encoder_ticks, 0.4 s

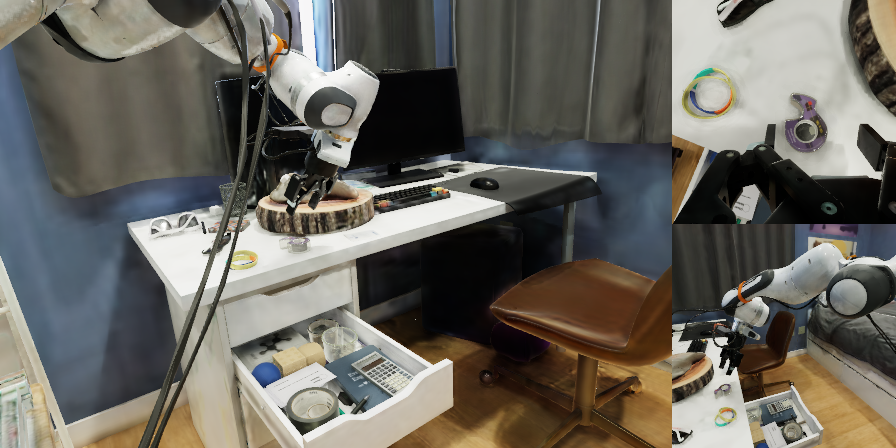R joints 33 57 -11 -64 47 114 80, 639 455 103, -21 51 -83, 96 27 -7, 73. Camera 122 -393 342, 56 78 -28, 79 -60 -8
2424,2694,1922,1322,2582,3351,2955,73

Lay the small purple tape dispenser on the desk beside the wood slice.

2427,2696,1919,1318,2581,3351,2956,72
